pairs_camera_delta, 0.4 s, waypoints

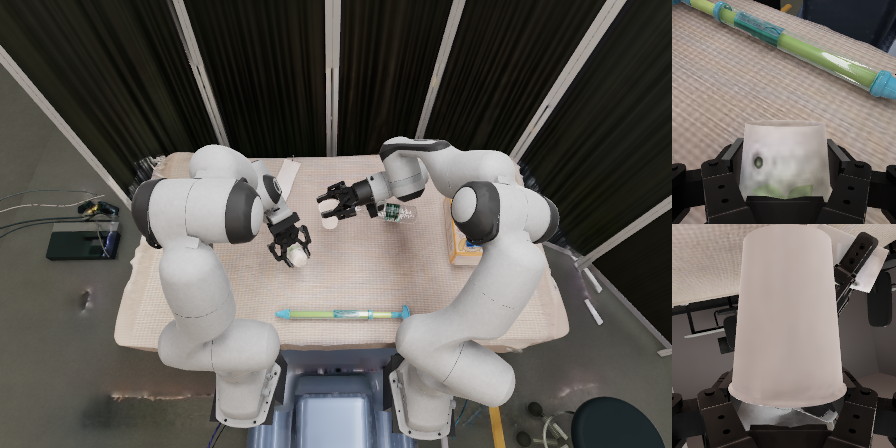R -40 -53 1204, -94 33 2, 24 73 -64, 57. L -119 111 1223, 40 86 32, -83 49 -27, 52. Camera 1200, 1 -48 -87

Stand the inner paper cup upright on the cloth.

R: position x=+7 y=+58 z=+17 rotation rx=+8.9 ry=-0.4 rz=+1.0 | L: position x=-19 y=-26 z=+18 rotation rx=-18.7 ry=+10.2 rz=-6.6 grip=-1
